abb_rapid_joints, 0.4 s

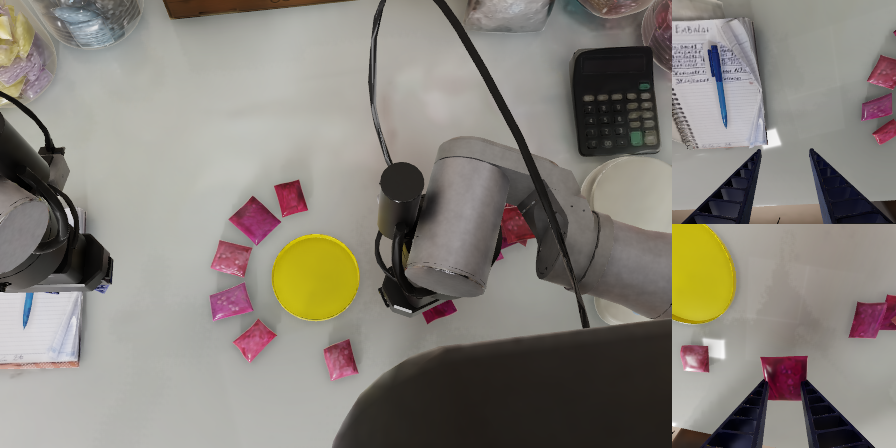R joints -44 -29 53 -102 -46 98 -42, 274 -90 77, 0 0 -100, 32 -95 0, 32. L joints -36 66 -40 -101 68 83 58, 330 312 122, 0 0 -100, -11 -99 0, 51. Camera 132 44 919, 28 -4 -96, -13 -99 0
T_ROB_R: MoveAbsJ [-43.6,-29.3,52.9,-102.4,-45.5,97.7,-42.0], vmax, fine, tool0;
T_ROB_R: g_MoveTo 32.1;
T_ROB_L: MoveAbsJ [-36.5,65.8,-40.4,-100.9,67.7,82.7,57.8], vmax, fine, tool0;
T_ROB_L: g_MoveTo 50.6;

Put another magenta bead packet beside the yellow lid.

T_ROB_R: MoveAbsJ [-48.6,-19.7,67.2,-92.0,-43.1,89.2,-52.0], vmax, fine, tool0;
T_ROB_R: g_MoveTo 0.0;
T_ROB_L: g_MoveTo 50.9;
